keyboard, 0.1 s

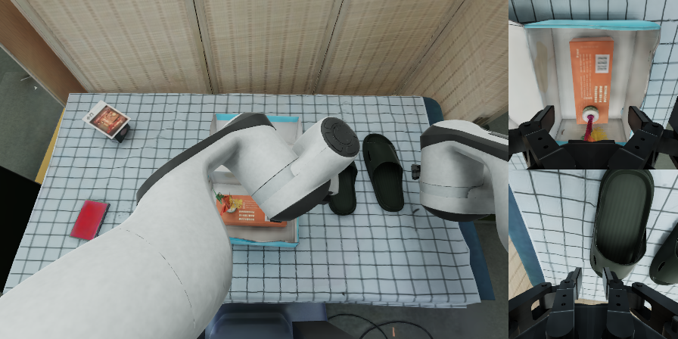R 465 712 292, 4 86 51, -99 9 -7, 26. L 37 668 198, -27 96 1, -6 -1 -100, 85. Camera 861, -1 93 38, 100 1 0

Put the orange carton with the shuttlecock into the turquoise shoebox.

L> f1
